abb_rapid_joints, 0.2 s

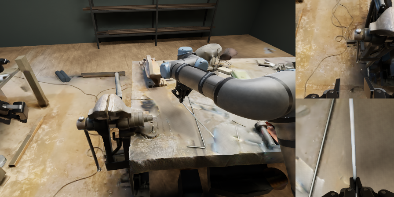R joints -77 -132 -62 -83 90 186, 743 -278 73, -11 -3 -99, -11 99 -1, 6. L joints -46 -53 -109 -85 71 42, 378 368 387, 49 1 -87, -3 -100 -3, 40. Camera 5 60 712, 77 -13 -62, -17 -99 0
T_ROB_R: MoveAbsJ [-77.1,-131.7,-61.8,-83.1,90.0,186.2], vmax, fine, tool0;
T_ROB_R: g_MoveTo 6.0;
T_ROB_L: MoveAbsJ [-45.8,-53.4,-109.4,-84.6,70.5,41.9], vmax, fine, tool0;
T_ROB_L: g_MoveTo 40.1;

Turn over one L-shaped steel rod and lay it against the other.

T_ROB_R: MoveAbsJ [-76.5,-134.0,-61.4,-75.8,90.0,199.8], vmax, fine, tool0;
T_ROB_R: g_MoveTo 0.0;
T_ROB_L: g_MoveTo 40.4;
